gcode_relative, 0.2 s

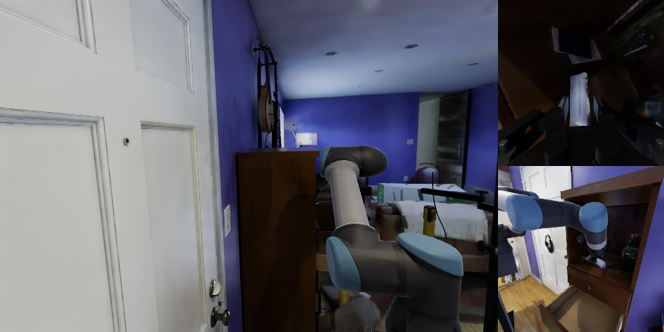R 711 450 73, -38 56 -74, 20 83 52, 36. Camera -618 133 478, 90 43 -12, 43 -90 -3

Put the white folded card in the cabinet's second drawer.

G91 G1 X-4.9 Y6.7 Z-9.2 A-1.5 B0.4 C0.1 S35.7
